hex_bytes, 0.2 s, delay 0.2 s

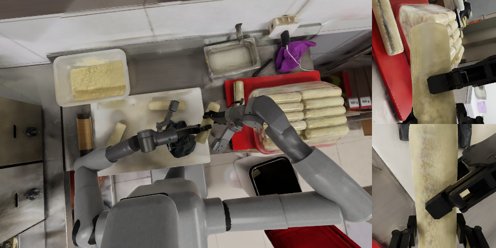R 105 752 88, -41 91 4, -85 -39 34, 45. L 88 755 58, 92 29 25, 34 -92 -18, 43. Camera 952, 0 100 9, 100 0 0

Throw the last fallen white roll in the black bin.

80080080080080080074B8008008008008008006BF
